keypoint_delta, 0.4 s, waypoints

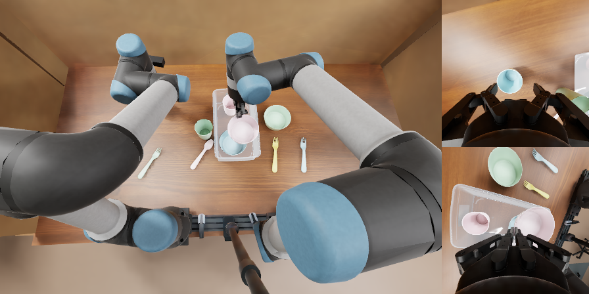R 66 740 368, 7 97 -23, 26 -23 -94, 3. L -266 792 471, 0 100 1, 98 0 -18, 85. Camera 918, 0 95 30, 100 0 0

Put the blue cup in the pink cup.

R468519480501498496499500504 L484504500503501499495500501
